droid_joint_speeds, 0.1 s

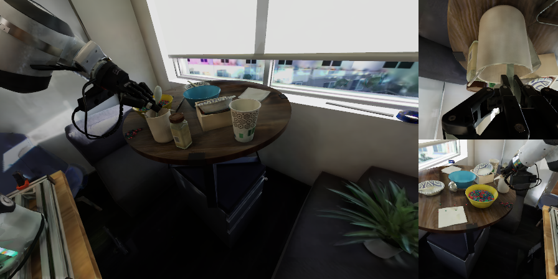R joints -15 -18 14 -156 -76 148 115, 467 -86 116, 44 -57 -70, 78 62 -1, 13. Camera 278 -525 301, 53 59 -60, 68 -72 -11

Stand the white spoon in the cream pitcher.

[0.00, 0.02, 0.01, 0.00, -0.03, 0.00, 0.04, 1.00]
